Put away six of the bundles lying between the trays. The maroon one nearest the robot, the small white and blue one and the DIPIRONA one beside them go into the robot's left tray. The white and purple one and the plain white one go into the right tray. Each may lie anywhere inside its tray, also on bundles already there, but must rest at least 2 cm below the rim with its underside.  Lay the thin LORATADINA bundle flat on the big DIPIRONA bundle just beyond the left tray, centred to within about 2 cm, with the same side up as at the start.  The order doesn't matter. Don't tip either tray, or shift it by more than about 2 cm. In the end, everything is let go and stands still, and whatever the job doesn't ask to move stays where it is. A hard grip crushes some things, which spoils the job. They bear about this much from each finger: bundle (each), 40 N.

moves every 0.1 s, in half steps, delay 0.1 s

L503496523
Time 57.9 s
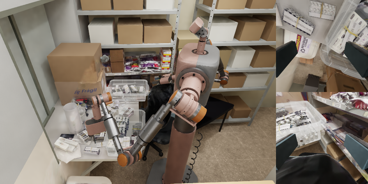C535 R542719610414538533538504593078e687691565 L447716427501600499592499538078e488684374

R498494501 L502492547
R498494501 L505490582503494503500
R498496501 L506488610503490503500
R498494501 L507486624505490502500
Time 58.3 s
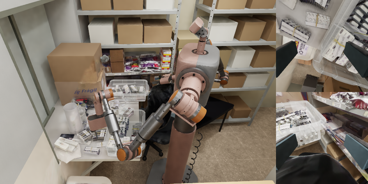C535 R542719610414538533538504593078e687691565 L449715442501600499591499543078e486684385

R498494501 L506486631506486504500
L506486631509484505500
L506486631509484505500
L503490630507482506500
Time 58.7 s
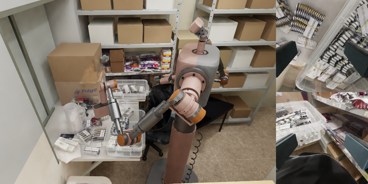C535 R542719610414538533538504593078e687691565 L450713469498600504584499554078e486682406

L503492630507482506500
L504498628507484506500
L504504628507484506500
L507524624507484506500e502468564
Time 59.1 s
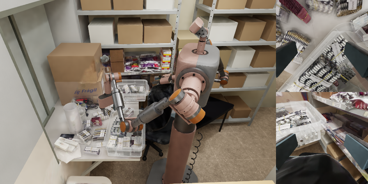C535 R542719610414538533538504593078e687691565 L451714495493599508576500565078e487678424

L508540620507484506500e501466556
L508556598503488507500
L506568584502488506500
L510558563503492503500e506484530
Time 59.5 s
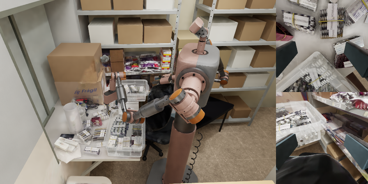C535 R542719610414538533538504593078e687691565 L452723515489599510569501572078e489674434

L509542539e493482514
L500518517
L497502503
L496496502
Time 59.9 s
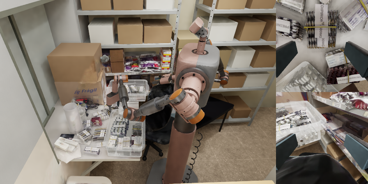C535 R542719610414538533538504593078e687691565 L454731522488599510568501574078e490672438

L497496503
L497498503
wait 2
L495522504501498502500
L491544506503496503500
L493554505
L495554504
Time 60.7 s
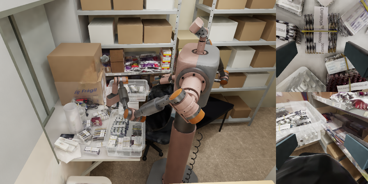C535 R542719610414538533538504593078e687691565 L452736523486598512566500575078e491673438

L494542502e498498501
L498528501e496496500
L497514499500502500495
L498504501500500500495
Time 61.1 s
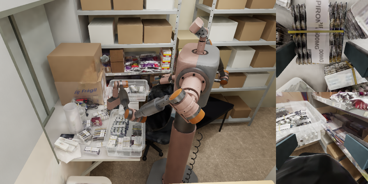C535 R542719610414538533538504593078e687691565 L452744524486598512567500574075e492674438

L500500500500500500492
L500500500500500500492
L500500500500500500492
L500500500500500500492
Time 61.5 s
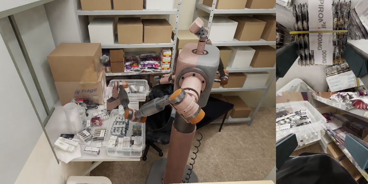C535 R542719610414538533538504593078e687691565 L452744524486598512567500575065e492674438

L500500500500500500492
L500500500500500500492
L500500500500500500495
L500500500500500500495
